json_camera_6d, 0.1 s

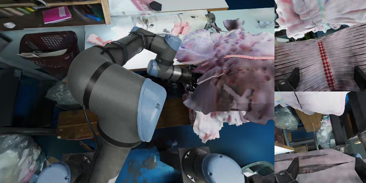R 604 8 713, -89 33 30, 13 84 -53, 88. L 361 -58 709, 95 18 26, 12 -97 20, 87. Camera 792, 3 -38 -92
{"right": {"position": [0.604, 0.008, 0.713], "rotation": [0.432, 0.432, 0.791, 0.133, 0.838, -0.530], "gripper": 0.088}, "left": {"position": [0.361, -0.058, 0.709], "rotation": [-0.292, 0.159, 0.943, 0.123, -0.972, 0.202], "gripper": 0.087}}

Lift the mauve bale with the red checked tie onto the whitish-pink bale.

{"right": {"position": [0.606, 0.009, 0.713], "rotation": [0.430, 0.434, 0.792, 0.131, 0.837, -0.531], "gripper": 0.088}, "left": {"position": [0.365, -0.060, 0.711], "rotation": [-0.290, 0.151, 0.945, 0.122, -0.974, 0.193], "gripper": 0.087}}
